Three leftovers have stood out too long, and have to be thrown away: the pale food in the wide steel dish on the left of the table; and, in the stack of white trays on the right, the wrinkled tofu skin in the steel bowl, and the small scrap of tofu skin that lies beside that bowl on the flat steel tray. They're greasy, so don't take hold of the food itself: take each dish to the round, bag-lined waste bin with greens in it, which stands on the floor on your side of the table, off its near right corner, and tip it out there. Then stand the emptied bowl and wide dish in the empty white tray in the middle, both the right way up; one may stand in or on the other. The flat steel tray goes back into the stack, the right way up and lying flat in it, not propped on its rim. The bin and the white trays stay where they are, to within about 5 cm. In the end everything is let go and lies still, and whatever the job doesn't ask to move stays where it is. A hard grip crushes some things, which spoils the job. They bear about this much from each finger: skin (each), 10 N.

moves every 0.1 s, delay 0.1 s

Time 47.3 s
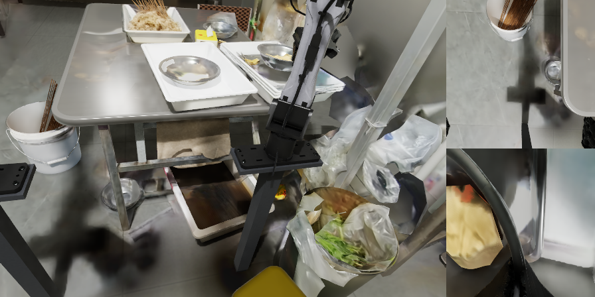C539 R569573449483590540531543415006 L369529395490589544597499524094

R499491502503498500495
R498499501
R497501501
R498501501
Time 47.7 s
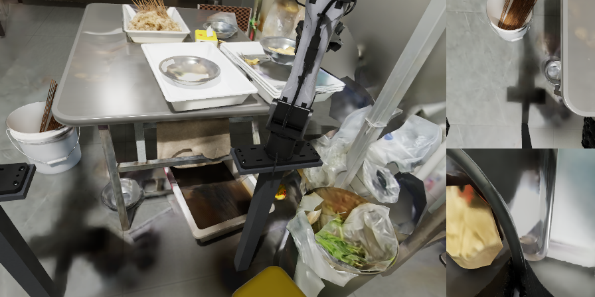C539 R570569450484589543533546417006 L369529395490589544597499524094

R499501502
R499501502
hold
hold
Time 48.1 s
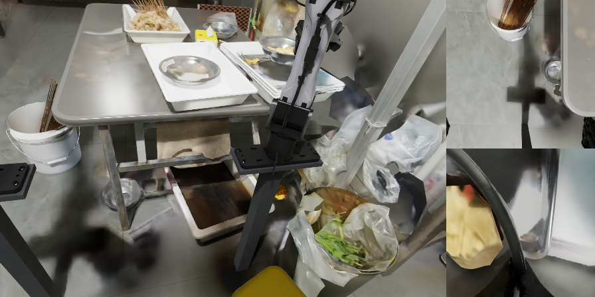C539 R569569450483589543533546418006 L369529395490589544597499524094

hold
R501502501
R501502501
R501502501
R500502501
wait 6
R505495493
R509491486
R515485474501501500495
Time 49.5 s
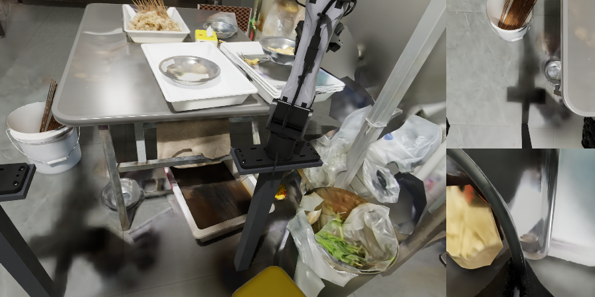C539 R570569450483589543532546417006 L369529395490589544597499524094

R516480464
R515474458
R506478467502497500495
R504483466501496501495
